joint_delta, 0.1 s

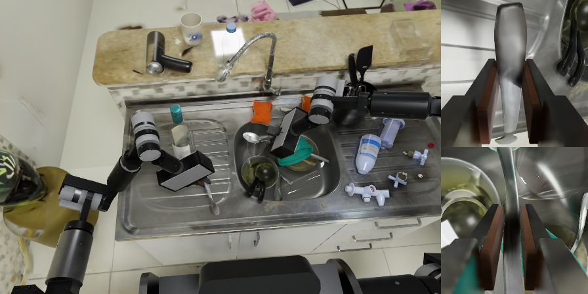R joints 29 83 -32 -85 111 48 6, 520 -152 193, 29 25 -92, 88 -46 16, 10. L joints 15 89 124 95 -72 -120 90, 388 85 196, 8 -41 -91, 20 -89 42, 13. Camera 5 46 1108, 49 -2 -87, -7 -100 -2

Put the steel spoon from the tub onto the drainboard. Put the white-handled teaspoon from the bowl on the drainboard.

R463571525607518534466490 L539439438501431469496487
